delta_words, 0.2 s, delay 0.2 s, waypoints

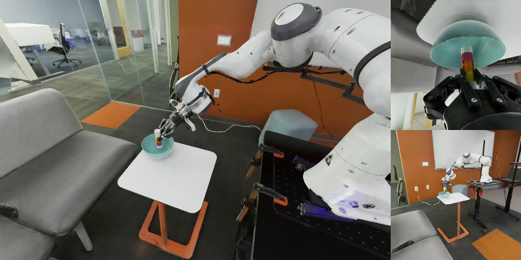R -165 500 574, -67 63 -40, 51 0 -86, 29. Camera 608, 3 61 79, 100 -5 0

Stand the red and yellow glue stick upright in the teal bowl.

R left 6 down 8 near 1 ccw 1 close 28
